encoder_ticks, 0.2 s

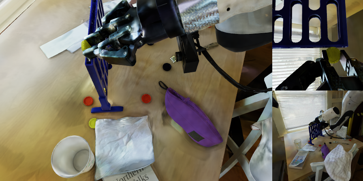R joints 61 55 -52 -109 -12 210 54, 763 264 265, 88 12 -46, -13 99 1, 29. Camera 657 484 531, 4 -45 -89, -100 -9 0
2745,2673,1453,803,1910,4434,2666,29

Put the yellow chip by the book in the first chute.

2743,2687,1452,815,1919,4438,2665,0
